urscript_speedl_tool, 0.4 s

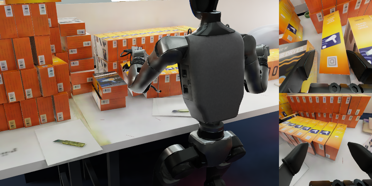R 398 353 1244, -67 28 69, 73 6 68, 82. L -36 418 1230, -32 53 78, 95 17 26, 67. Camera 538, 0 40 92, 100 0 0

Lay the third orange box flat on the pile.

speedl(in_tool([0.000, 0.000, 0.000, 0.00, 0.00, 0.00]), a=5) # right
rq_move(0) # right
speedl(in_tool([-0.026, -0.001, 0.011, -0.23, -0.18, -0.35]), a=5) # left
rq_move(43) # left
